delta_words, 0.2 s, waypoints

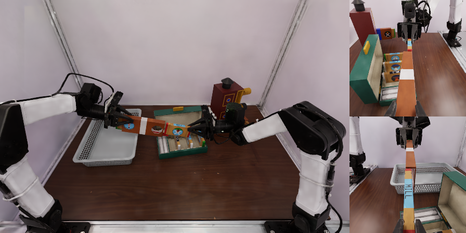R 66 482 510, -100 5 -1, -1 1 100, 12. L -178 432 513, 96 28 1, 2 -2 -100, 21. Camera 659, 0 63 77, 100 0 0

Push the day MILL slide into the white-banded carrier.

R right 0 tipaway 0 close 12 L right 1 up 4 near 1 cw 1 close 21
